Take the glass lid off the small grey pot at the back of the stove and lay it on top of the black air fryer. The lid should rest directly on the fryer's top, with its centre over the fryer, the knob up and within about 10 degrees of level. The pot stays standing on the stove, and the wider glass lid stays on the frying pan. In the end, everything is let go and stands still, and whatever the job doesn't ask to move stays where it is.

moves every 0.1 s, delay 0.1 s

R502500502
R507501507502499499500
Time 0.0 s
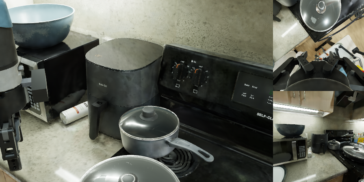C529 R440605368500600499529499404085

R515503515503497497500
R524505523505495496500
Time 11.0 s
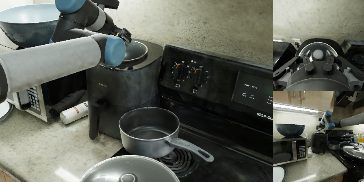C529 R487589504543560567584500446072

R481472469505500497513
R479468466507500496500
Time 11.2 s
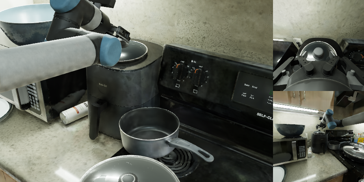C529 R485586501544559568584500446084

R480469468507500495500
R485475475506500496500
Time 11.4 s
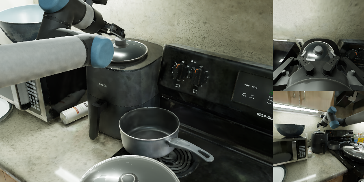C529 R481581495545555570584500446085

R489480481505500497500
R494488490503500498500
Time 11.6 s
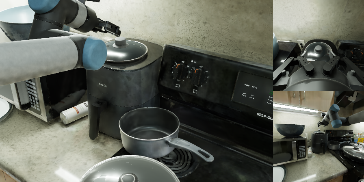C529 R478578490547551572584499446085

R497492495
R500496498
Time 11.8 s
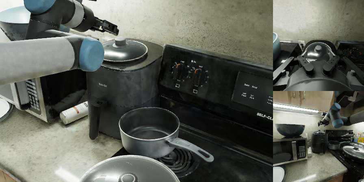C529 R477576489547550573584499446085

R500496499
R500496499
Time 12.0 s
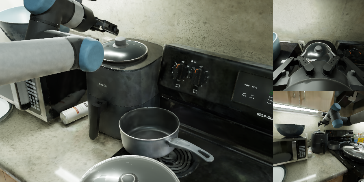C529 R477577489547550573584499446085

R500495499
R500497499
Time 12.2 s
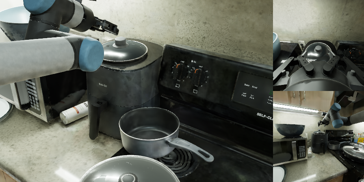C529 R477576489547550573584499446085

R500498499
hold
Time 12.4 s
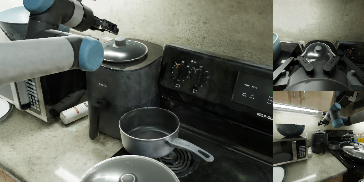C529 R477576489547549573584499446085

hold
hold
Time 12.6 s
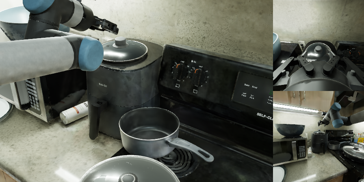C529 R477576489547549573584499446085

hold
hold
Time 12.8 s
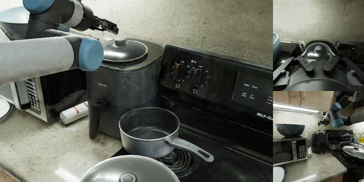C529 R477575489547549573584499446085

hold
hold
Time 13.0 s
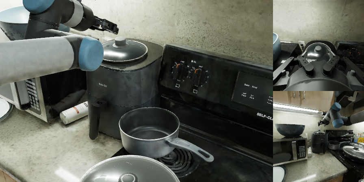C529 R477575488547549573584499446085

hold
hold
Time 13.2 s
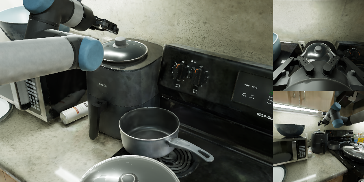C529 R477575488547549573584499446085

hold
hold
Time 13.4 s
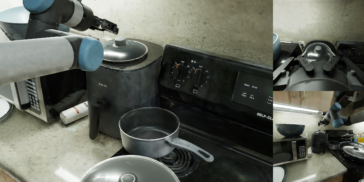C529 R477575488547549573584499446085

hold
hold
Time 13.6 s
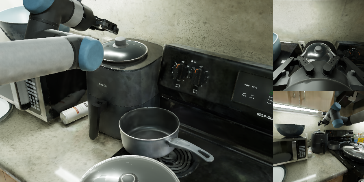C529 R477575488547549573584499446085

done
